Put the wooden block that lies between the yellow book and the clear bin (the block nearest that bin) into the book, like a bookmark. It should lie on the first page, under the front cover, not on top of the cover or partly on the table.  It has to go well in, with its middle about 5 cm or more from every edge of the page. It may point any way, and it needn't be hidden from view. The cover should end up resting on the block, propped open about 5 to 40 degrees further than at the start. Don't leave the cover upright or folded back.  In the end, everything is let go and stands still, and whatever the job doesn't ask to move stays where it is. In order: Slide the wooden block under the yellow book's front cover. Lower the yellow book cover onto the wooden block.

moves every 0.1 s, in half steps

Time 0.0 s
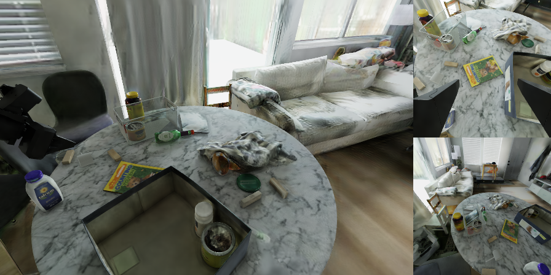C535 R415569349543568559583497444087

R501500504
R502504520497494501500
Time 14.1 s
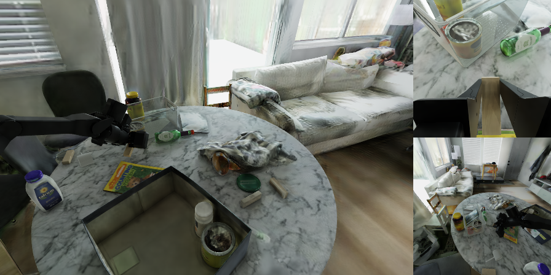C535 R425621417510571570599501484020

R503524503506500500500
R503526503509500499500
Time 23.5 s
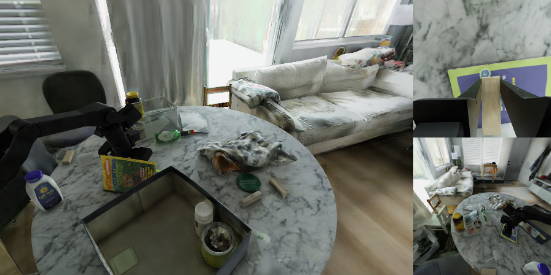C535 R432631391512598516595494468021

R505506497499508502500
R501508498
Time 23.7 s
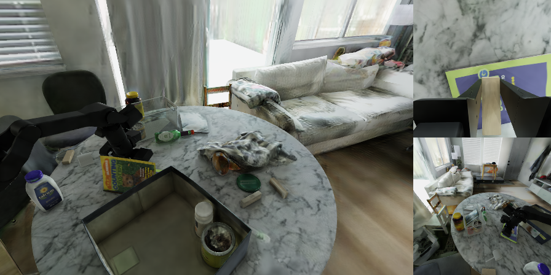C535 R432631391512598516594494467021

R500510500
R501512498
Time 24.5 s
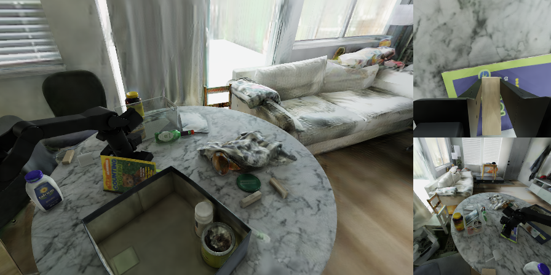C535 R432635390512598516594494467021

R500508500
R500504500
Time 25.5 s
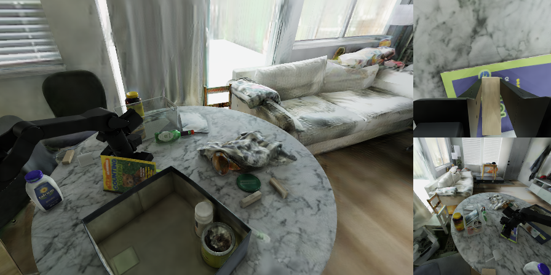C535 R432635390512598516594494467021

R500502500498500499517
R503502499498500499517
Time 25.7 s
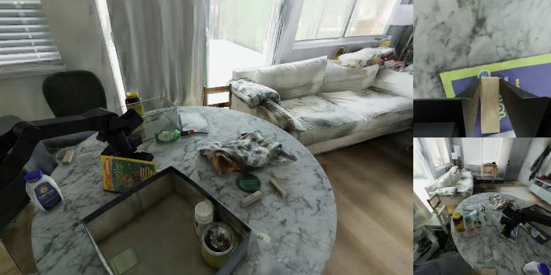C535 R433635390512598515594493467033

R500500500500500500510
hold
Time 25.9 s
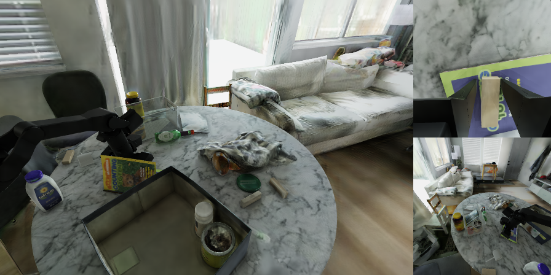C535 R432635390512598515594493467036

hold
hold
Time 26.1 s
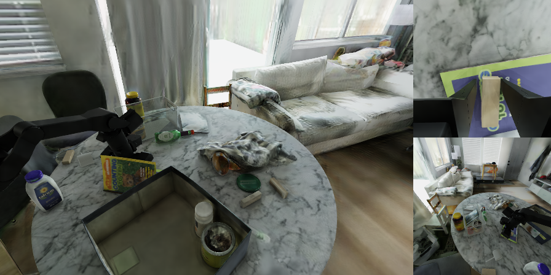C535 R432635390512598515594494467035

hold
R505498512504500499500
R508496521508500496500
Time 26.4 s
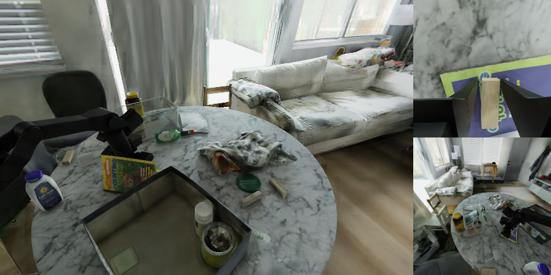C535 R433635391513598517594493467035

R511492526512498495500
R509494526511498497500
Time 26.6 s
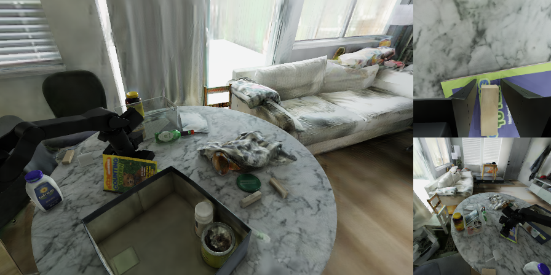C535 R434635394514597521594493467035

R508494528513496498500
R508492528515494498505
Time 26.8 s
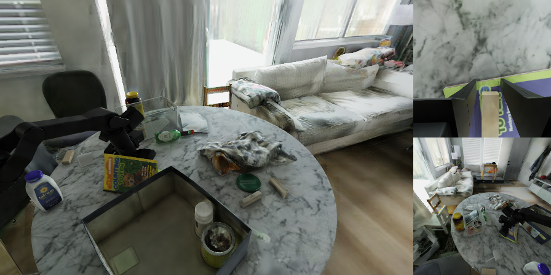C535 R434634396514596524594494467035

R506494529515492498508
R508492530517492499506
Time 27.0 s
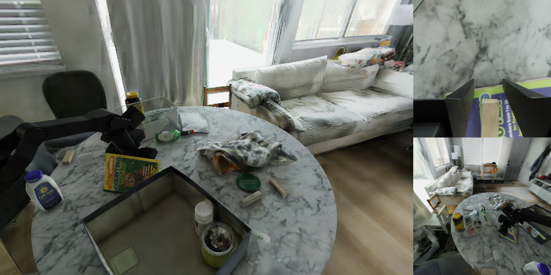C535 R435634400514594531595496470041

R502496520510494501500
R503496518510494501506
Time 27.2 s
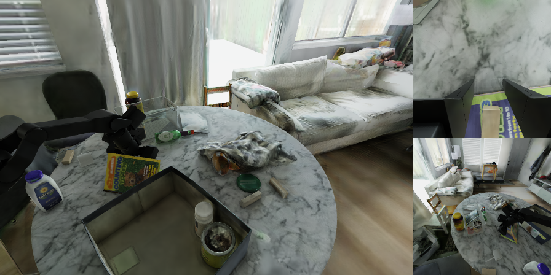C535 R435634402513593535596497471043

R505490525513492498506
R504494520511494499500
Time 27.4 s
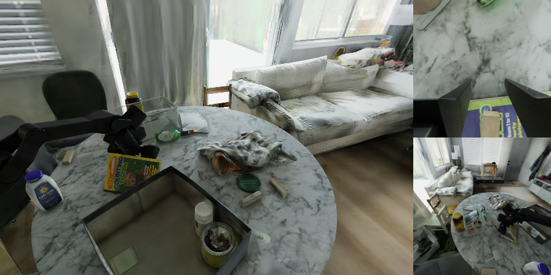C535 R436633404512592538596498473048

R503488518513494500500
R502484521515494500500
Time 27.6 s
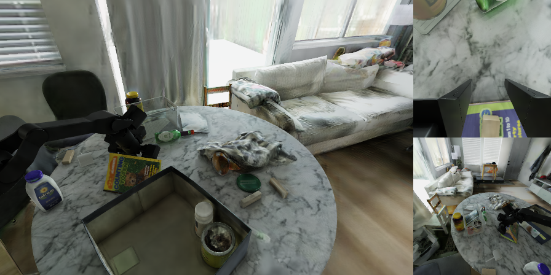C535 R436632406511590543597500475048

R502484521513494500500
R505478518511496497509
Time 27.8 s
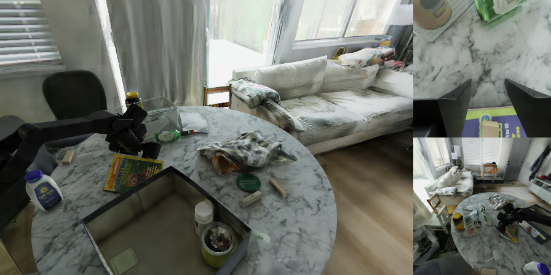C535 R437630408511588547597500477050

R503478518511496497509
R500478519513494498500
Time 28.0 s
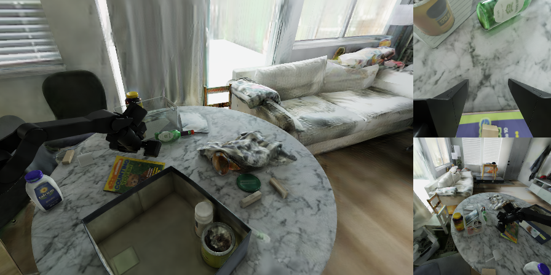C535 R437629409511586549597500477058

R500474519513494500500
R500474519513496500505
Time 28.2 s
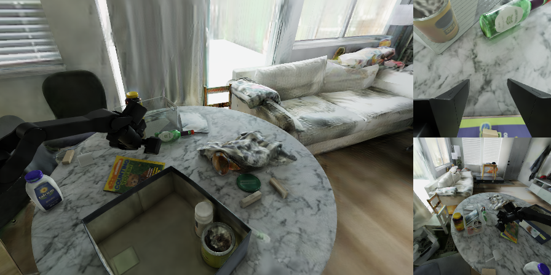C535 R437626412510583555598501480057

R503470518513496498505
R503484511507498498500
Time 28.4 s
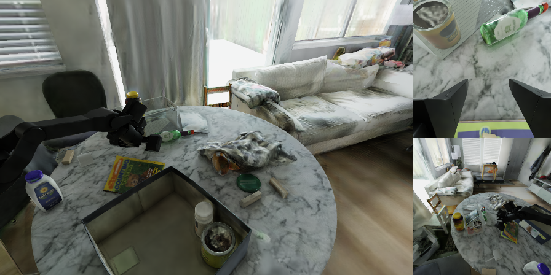C535 R437624414510581558598502481061

R501494504
hold
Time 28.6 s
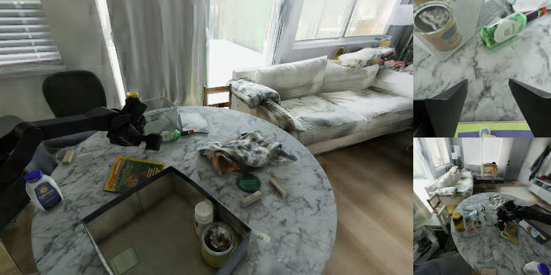C535 R437623414510581558598502481061

hold
hold
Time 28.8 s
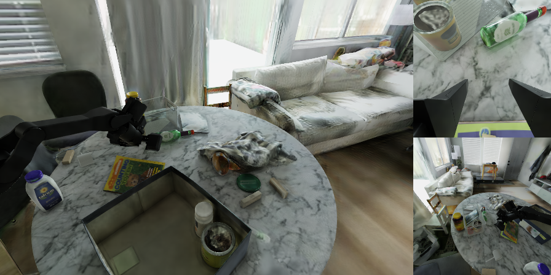C535 R437623414510581558598502481061

hold
hold
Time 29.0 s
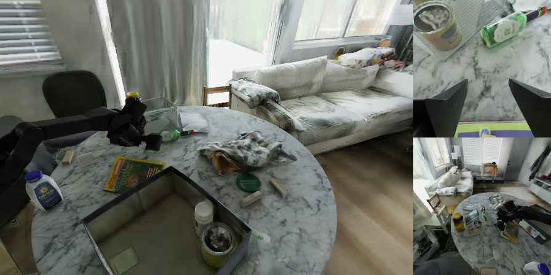C535 R437623414510581558598502481061

hold
hold
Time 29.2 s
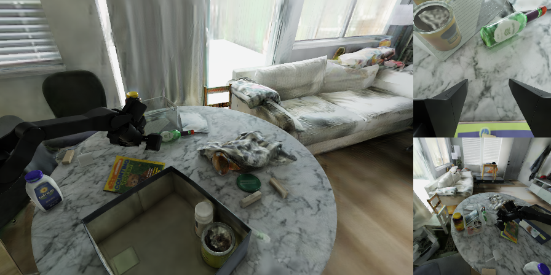C535 R437624414510581558598502481061

hold
hold
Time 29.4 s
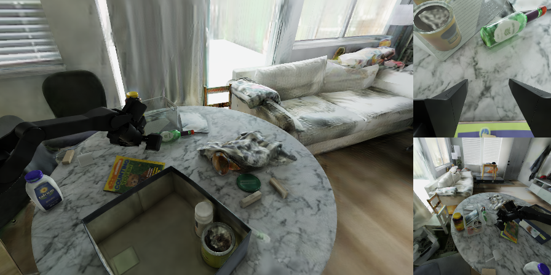C535 R437624414510581558598502481061

hold
hold
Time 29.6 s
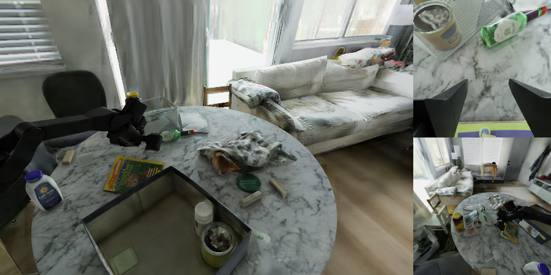C535 R437624414510581558598502481061

hold
hold
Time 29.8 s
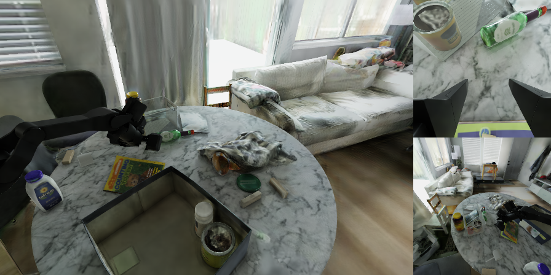C535 R437624414510581558598502481061

done
